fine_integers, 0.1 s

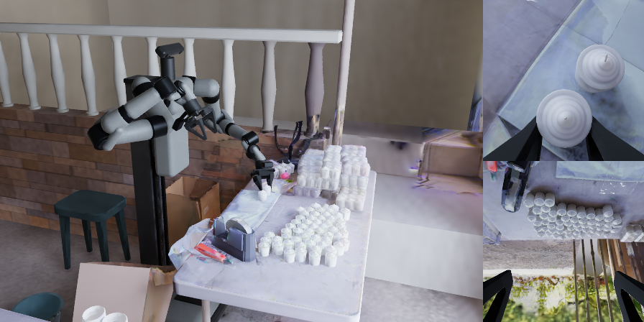R 282 -241 373, 57 1 -82, -2 100 1, 89. L 392 99 28, 36 -53 -77, -81 -58 1, 37. Camera 939 -1641 830, -33 88 -34, 93 36 0
28235,-24148,37294,-203,25323,134,8937,39206,9930,2755,23872,-12214,8588,3660

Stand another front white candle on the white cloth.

28235,-24148,37293,-203,25323,134,8937,39236,9934,2580,23870,-12219,8604,4832
